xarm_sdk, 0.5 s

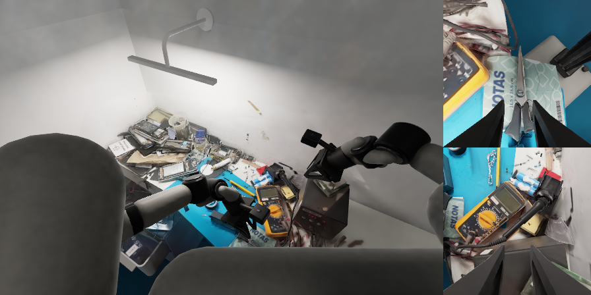R 433 -204 202, 26 39 -88, 82 -57 -1, 27. L 309 -27 65, -41 -47 -78, -77 63 3, 30. Base. Camera 65 61 680, 70 0 -71, 1 -100 0
right.set_servo_cartesian([432.8, -204.2, 201.9, -179.0, -28.1, 54.7])
right.set_gripper_position(253)
left.set_servo_cartesian([309.1, -27.1, 65.2, 178.1, -38.9, -128.1])
left.set_gripper_position(280)
base.move(0.0, 0.0, 0.0)

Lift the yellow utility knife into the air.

right.set_servo_cartesian([431.7, -185.1, 188.1, -178.1, -26.9, 54.3])
right.set_gripper_position(268)
left.set_servo_cartesian([334.5, 1.5, 85.2, 177.7, -43.6, -114.2])
left.set_gripper_position(278)
base.move(0.0, 0.0, -0.1)
